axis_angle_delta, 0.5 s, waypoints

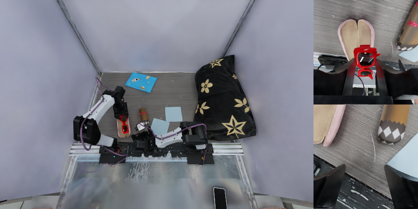R 86 102 44, 72 40 -57, 49 -87 0, 89. L 197 238 116, 1 -2 -100, 25 -97 2, 45. Camera -179 -15 954, 50 1 -87, 0 -100 -1

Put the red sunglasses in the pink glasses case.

right position: 0.0 0.0 0.0; rotation: -0.82 -0.22 -0.52 0.1; gripper: 8.9
left position: 0.2 2.6 -1.2; rotation: -0.53 -0.54 0.65 3.3; gripper: 3.0
